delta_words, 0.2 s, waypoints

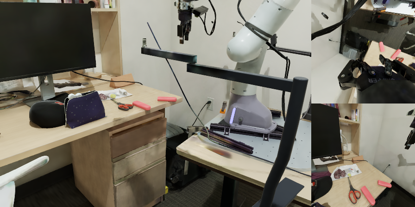R 156 162 1431, 2 99 17, -45 16 -88, 68. Camera 481, 0 35 94, 100 0 0

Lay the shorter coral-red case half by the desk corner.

R left 20 down 30 near 15 tipnear 1 ccw 3 tipleft 1 open 1
